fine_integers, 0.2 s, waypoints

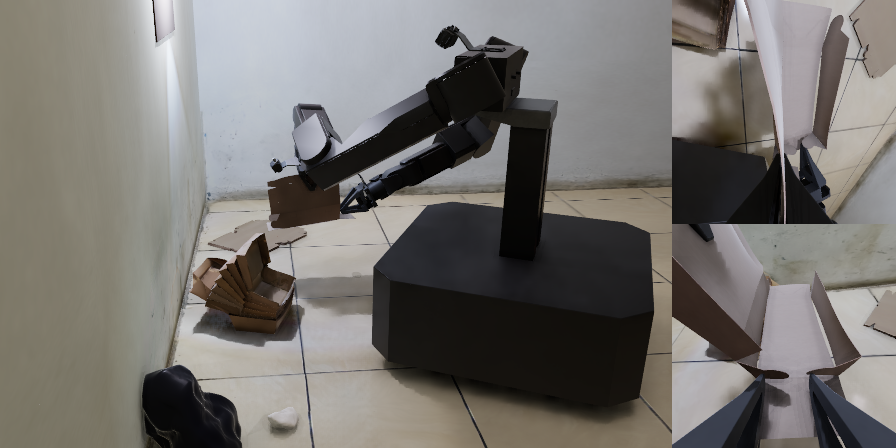R 417 -145 242, 73 49 -48, 50 -86 -13, 39. L 475 -45 332, 5 -30 -95, 54 -79 28, 1. Camera -285 1665 903, 35 -87 -34, -93 -37 0
41703,-14467,24216,-23596,-5381,-13429,3875,47450,-4508,33186,27164,8148,-553,100

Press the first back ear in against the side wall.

43067,-14467,24111,-23672,-5469,-13476,3841,47431,-4529,33192,27150,8134,-574,40
